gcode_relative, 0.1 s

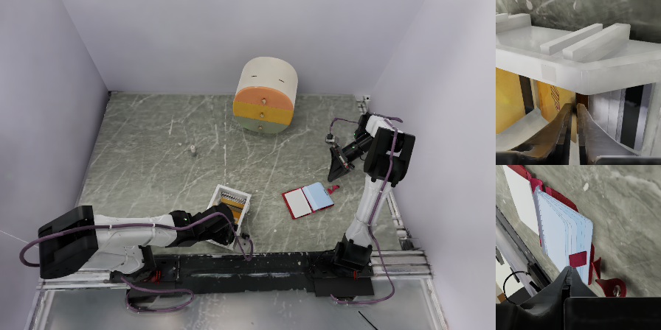R 303 -317 44, -26 72 -65, 22 -61 -76, 0. L 141 66 39, 32 -51 -79, -80 30 -52, 4. Camera -175 35 938, 51 -5 -86, -3 -100 4

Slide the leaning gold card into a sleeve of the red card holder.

T2 G91 G1 X0.0 Y0.0 Z0.0 A0.0 B0.0 C0.0 S2.3
